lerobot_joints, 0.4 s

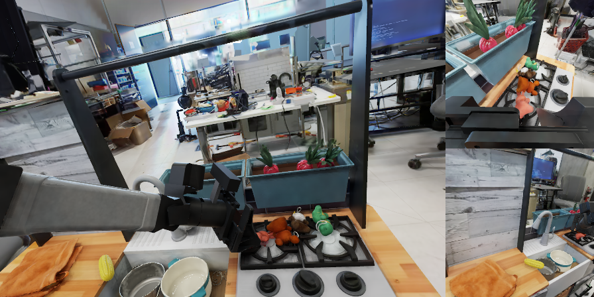R joints -17 166 124 3 33 24, 595 -266 183, 46 -72 -53, -84 -54 1, 74. Camera 203 -352 573, 90 23 -38, 16 -97 -20
{"j1.pos": -17.2, "j2.pos": 166.2, "j3.pos": 123.6, "j4.pos": 3.3, "j5.pos": 33.4, "j6.pos": 23.7, "grip.pos": 100}

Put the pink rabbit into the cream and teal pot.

{"j1.pos": -18.0, "j2.pos": 171.9, "j3.pos": 129.7, "j4.pos": 2.9, "j5.pos": 32.2, "j6.pos": 22.7, "grip.pos": 100}
